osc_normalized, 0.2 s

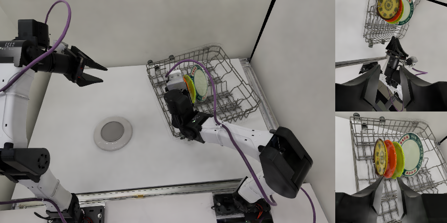R 383 -119 219, 97 -9 -23, -2 -96 29, 25. L 369 155 372, 43 -62 -66, 46 -47 75, 39. Camera -118 -34 846, 56 -3 -83, -8 -100 -2

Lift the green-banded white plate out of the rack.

[0.034, -0.129, -0.061, 0.039, 0.036, -0.056, 0.41, 0.000, 0.000, 0.000, 0.000, 0.000, 0.000, 0.07]
